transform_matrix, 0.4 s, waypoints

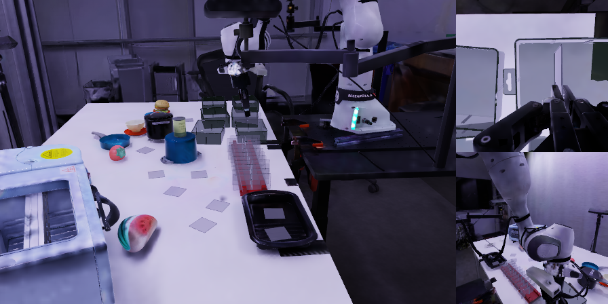R 355 -164 91, -21 -1 -98, 0 100 -1, 7. Camera 500 1313 534, -4 -92 -38, -100 5 0
matrix: -0.978 -0.004 -0.206 0.355 -0.003 1.000 -0.007 -0.164 0.206 -0.006 -0.978 0.091; gripper: 0.007

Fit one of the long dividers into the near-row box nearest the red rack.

matrix: -0.975 -0.005 -0.221 0.342 -0.006 1.000 0.003 -0.164 0.221 0.004 -0.975 0.090; gripper: 0.000
